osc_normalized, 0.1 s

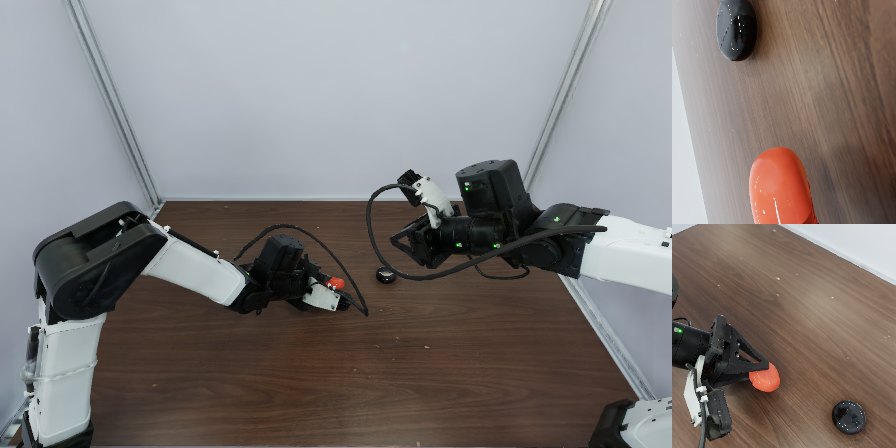R 292 -114 251, 60 60 -53, 70 -71 0, 38. L 370 30 43, 58 -58 -57, -50 30 -81, 20. Camera -169 2 654, 77 0 -63, 0 -100 0

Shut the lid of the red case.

[0.005, 0.005, 0.008, 0.009, -0.007, 0.004, 0.19, 0.000, 0.001, -0.003, 0.001, -0.003, -0.003, 0.81]
